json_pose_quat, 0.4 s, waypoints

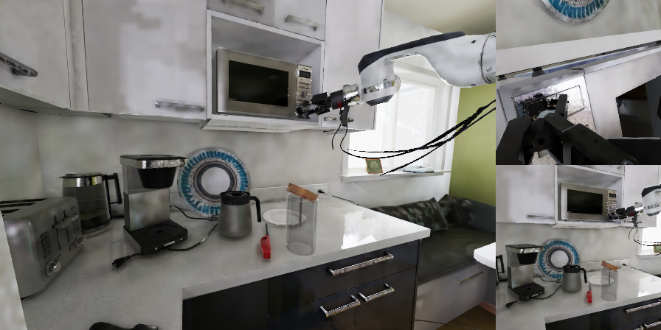R 758 114 563, 71 67 -20, -63 74 23, 88. Camera 49 668 368, 93 -35 -9, -35 -94 1
{"arm": {"position": [0.758, 0.114, 0.563], "rotation": [0.556, -0.198, 0.750, 0.299], "gripper": 0.088}}

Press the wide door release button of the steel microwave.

{"arm": {"position": [0.768, 0.113, 0.565], "rotation": [0.549, -0.204, 0.750, 0.307]}}
